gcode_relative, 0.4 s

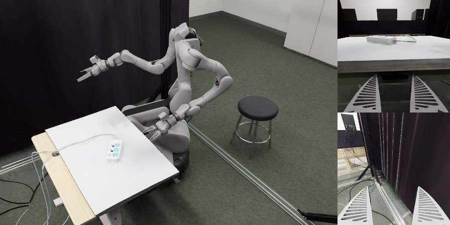R 516 -230 109, 91 0 -41, 1 -100 1, 119. L 14 374 -50, 83 45 -32, 48 -88 0, 86. Base. Camera -53 1885 1187, -5 -82 -56, -100 6 0

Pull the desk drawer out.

T2 G91 G1 X10.7 Y4.5 Z-0.6 A0.2 B-0.4 C0.0 S72.1
